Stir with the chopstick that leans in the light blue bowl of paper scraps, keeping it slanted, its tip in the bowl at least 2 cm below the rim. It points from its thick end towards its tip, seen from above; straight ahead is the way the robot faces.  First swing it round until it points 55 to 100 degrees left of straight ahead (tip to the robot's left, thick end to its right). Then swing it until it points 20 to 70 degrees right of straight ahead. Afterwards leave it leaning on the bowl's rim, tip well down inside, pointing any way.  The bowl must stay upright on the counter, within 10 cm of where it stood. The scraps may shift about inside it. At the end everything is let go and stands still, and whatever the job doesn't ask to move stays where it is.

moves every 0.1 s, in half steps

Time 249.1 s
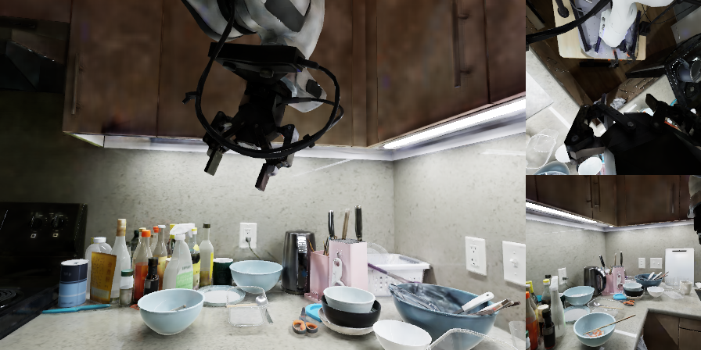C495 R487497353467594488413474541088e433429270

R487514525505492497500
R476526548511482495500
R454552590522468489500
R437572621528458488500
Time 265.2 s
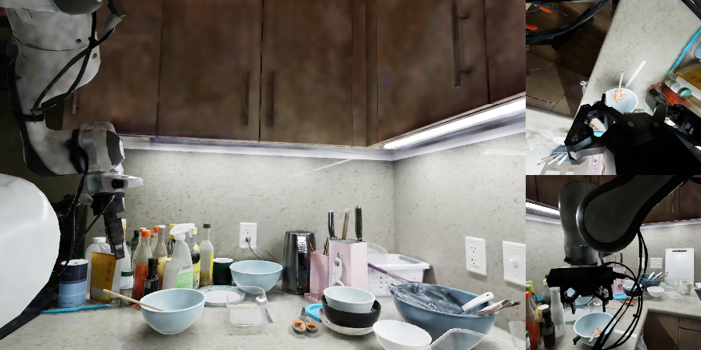C495 R406543433516598511444500583088e425435318

hold
hold
hold
hold
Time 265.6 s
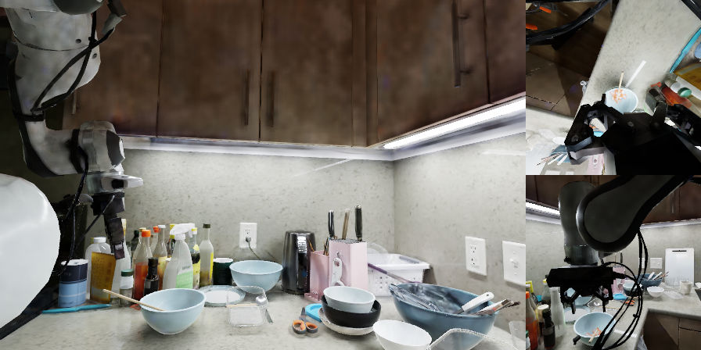C495 R406543433516598511444500583088e425435318

hold
hold
hold
hold
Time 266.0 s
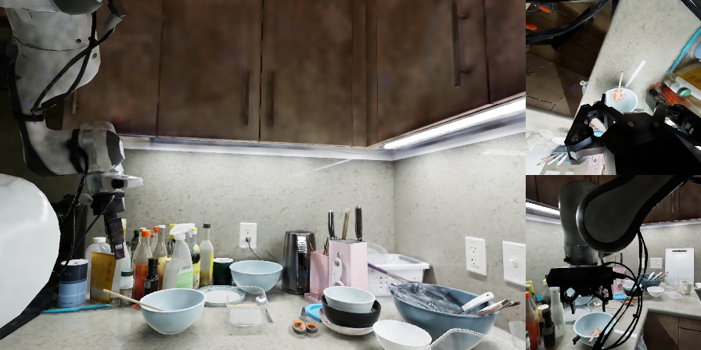C495 R406543433516598511444500583088e425435318

done
